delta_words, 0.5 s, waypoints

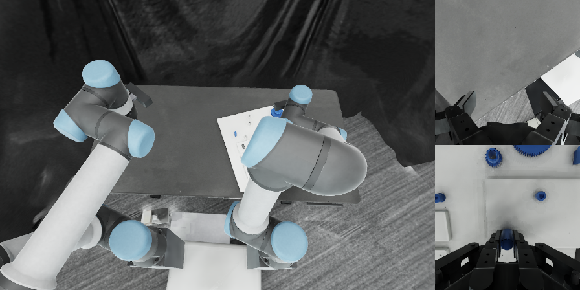R 281 997 561, 0 100 0, 96 0 27, 15. L -290 736 427, -1 100 1, 75 1 -66, 85. Camera 1046, -2 89 46, 100 2 0

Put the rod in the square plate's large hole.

R up 12 away 2 close 14
